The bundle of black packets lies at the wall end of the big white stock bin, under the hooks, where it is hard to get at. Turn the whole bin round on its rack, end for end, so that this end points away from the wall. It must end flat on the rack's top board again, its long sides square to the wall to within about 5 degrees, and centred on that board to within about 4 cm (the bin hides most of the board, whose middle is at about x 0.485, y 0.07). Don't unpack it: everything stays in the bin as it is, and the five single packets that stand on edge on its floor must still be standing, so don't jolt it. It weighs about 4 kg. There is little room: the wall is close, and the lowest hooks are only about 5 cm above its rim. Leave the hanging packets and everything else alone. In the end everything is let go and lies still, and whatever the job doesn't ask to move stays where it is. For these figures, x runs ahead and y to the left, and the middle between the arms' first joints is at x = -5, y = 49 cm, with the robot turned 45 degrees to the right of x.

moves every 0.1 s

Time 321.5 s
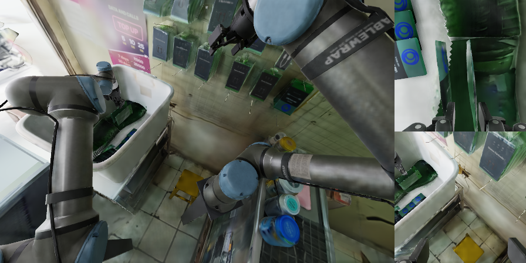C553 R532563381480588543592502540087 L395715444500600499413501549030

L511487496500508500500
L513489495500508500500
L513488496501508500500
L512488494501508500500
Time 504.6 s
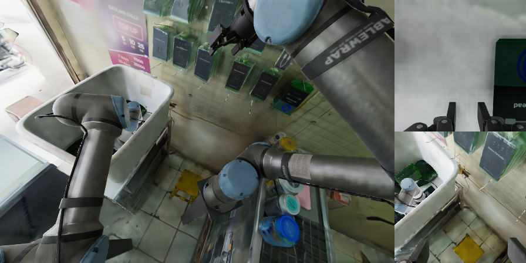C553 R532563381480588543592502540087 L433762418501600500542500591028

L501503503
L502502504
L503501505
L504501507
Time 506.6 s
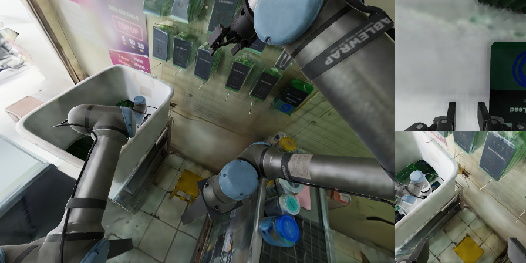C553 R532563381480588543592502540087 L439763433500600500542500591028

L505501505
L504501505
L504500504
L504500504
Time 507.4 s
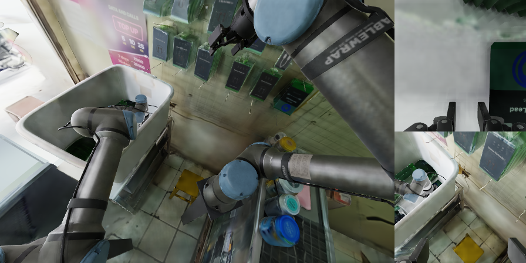C553 R532563381480588543592502540087 L440763437500600500542500591028

L503501502
L503501501
L503500501
L503500502
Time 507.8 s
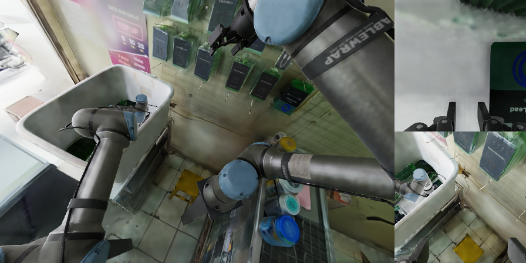C553 R532563381480588543592502540087 L440763437500600500542500591028

L503500502
L503501502
L503501502
L503501502
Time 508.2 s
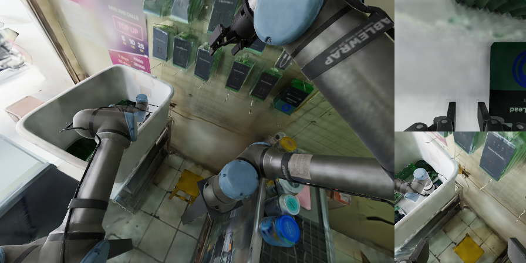C553 R532563381480588543592502540087 L441763438500600500542500591028

L503501501
L502501501
L502501501
L503500502
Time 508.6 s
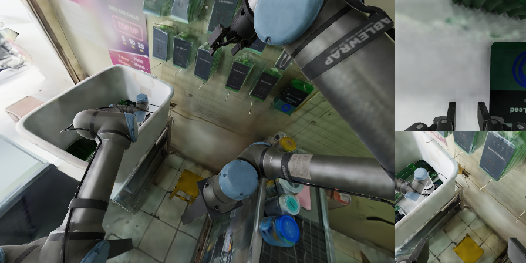C553 R532563381480588543592502540087 L441763439500600500542500591028

L503500501
L503500500
L502501499
L502501499
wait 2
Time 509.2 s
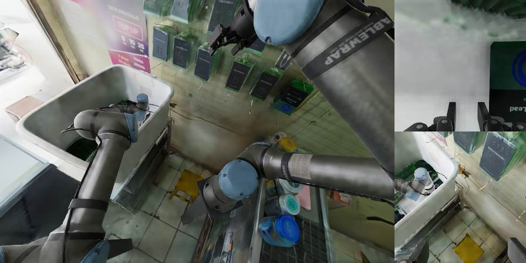C553 R532563381480588543592502540087 L442763439500600500542500591028

hold
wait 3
L500500501
L501500503500499500500
L502500505
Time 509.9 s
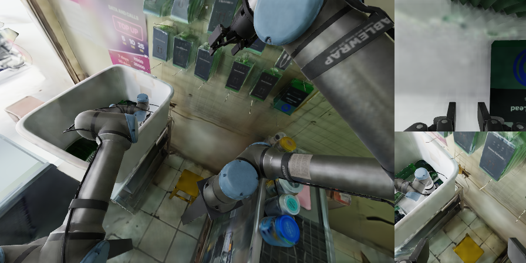C553 R532563381480588543592502540087 L442763440500600500542500591028

L502500505
L502500504
L502499504
L502499504
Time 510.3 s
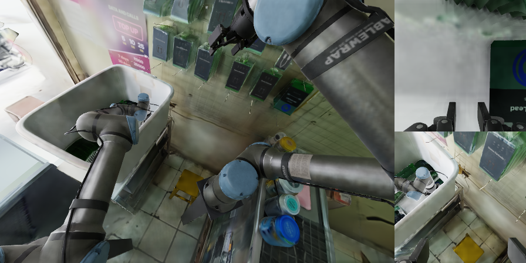C553 R532563381480588543592502540087 L443763441500600499541500591028

L501499504
L501500503
L501499502
L501498502
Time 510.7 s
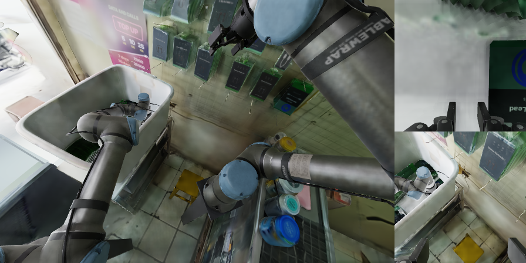C553 R532563381480588543592502540087 L443763442500600499541500591027

L501496501502500500500
L501494502503500499500
L501492502505500498500
L501489504505500498500
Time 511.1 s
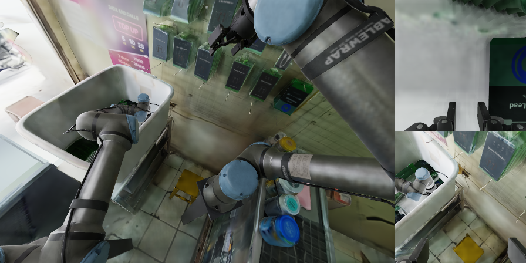C553 R532563381480588543592502540087 L444762441502600503541497591027

L499488504506500498500
L499487505506500498500
L499488505506500498500
L499488505506500498500
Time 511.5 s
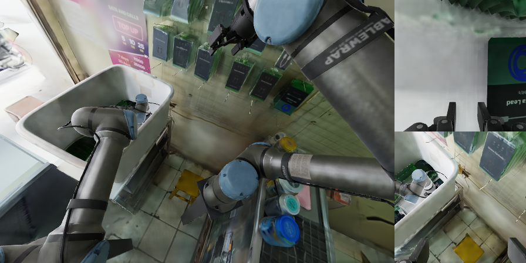C553 R532563381480588543592502540087 L444760442504599509541490591027

L499488505506500497500
L499487505506500497500
L499487506506500497500
L499487506506500498500
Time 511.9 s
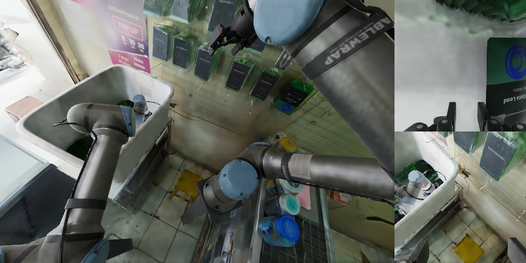C553 R532563381480588543592502540087 L444757443508598516541482590027

L499488506506500498500
L500488507506500498500
L500488507506500497500
L500488507507499497500
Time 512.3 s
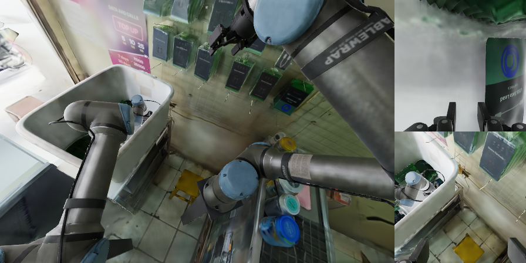C553 R532563381480588543592502540087 L445754444511597523540475588027

L500488507507499497500
L500489508508500497500
L500489508508500497500
L500490508508500497500
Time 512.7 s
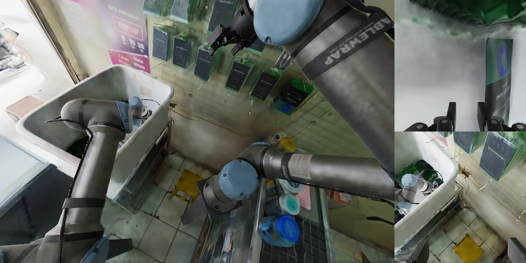C553 R532563381480588543592502540087 L446751446515594532539465585027

L501490509508500497500
L501490509508500496500
L501491509509500496500
L501493508509499496500
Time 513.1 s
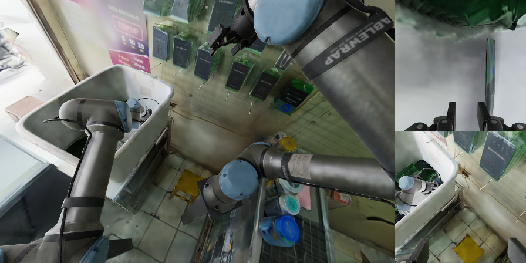C553 R532563381480588543592502540087 L447748449519589541537454581027

L501495508509500497500
L501497507508500496500
L501497507508500496500
L501497506508499496500
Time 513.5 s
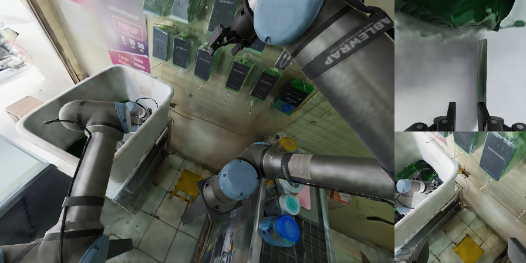C553 R532563381480588543592502540087 L448747452524583551534444576027

L501497506509499496500
L500499503506500498500
L500500503504500498500
L500499504504500498500
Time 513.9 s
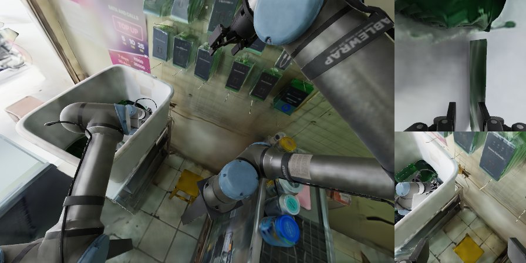C553 R532563381480588543592502540087 L449746453526578557532437571027

L501498505505500498500
L500498504505500498500
L500498504504500498500
L500499504504500498500
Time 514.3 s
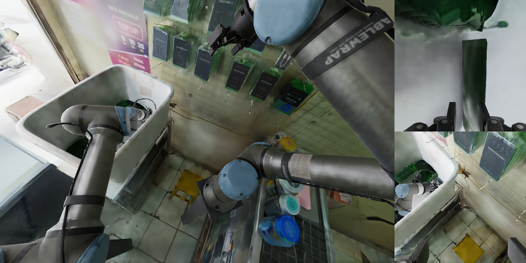C553 R532563381480588543592502540087 L449745455528574561530432567028

L499499503503500499500
L499499503503499499500
L499499503503499499500
L499500503503500498500
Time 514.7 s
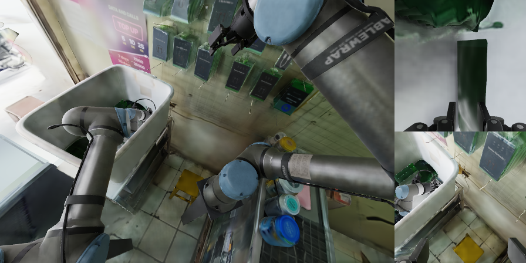C553 R532563381480588543592502540087 L450745456529571564529429565028

L500499503503500499500
L499500502
L499499502502499499500
L500500502502500499500
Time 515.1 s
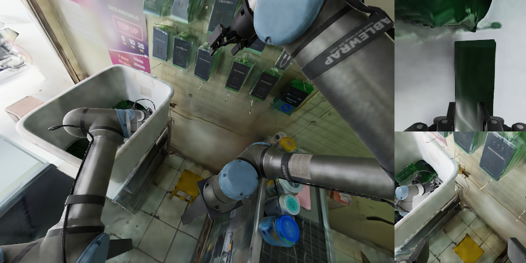C553 R532563381480588543592502540087 L450745456530569566528427563028

L500498503503500499500
L499499503
L499499503502500499500
L499499503502500499500
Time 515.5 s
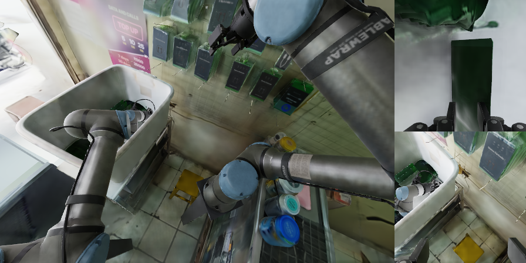C553 R532563381480588543592502540087 L450745457531567568527425561028

L499498503503500499500
L498498502
L499499502
L499499502
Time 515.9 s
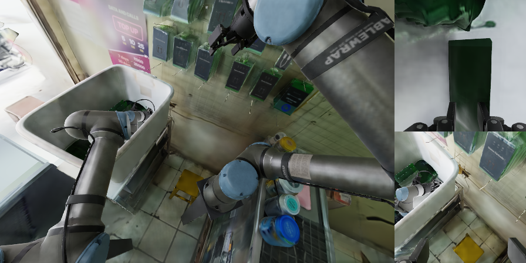C553 R532563381480588543592502540087 L451745458532565569527424559028

L498499502
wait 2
L499498500
L499497500
L498496499
